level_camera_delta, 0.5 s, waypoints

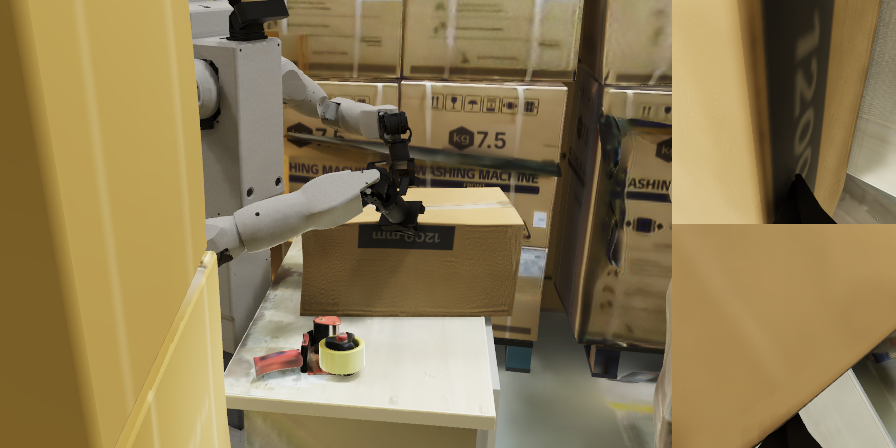R 196 628 1666, 52 71 47, 80 -21 -57, 0. L 199 630 1974, 14 87 -48, -1 49 87, 0. Camera 865, 0 34 94, 100 0 0

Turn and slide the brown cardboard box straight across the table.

R486498577491486503500 L504500557504507520500
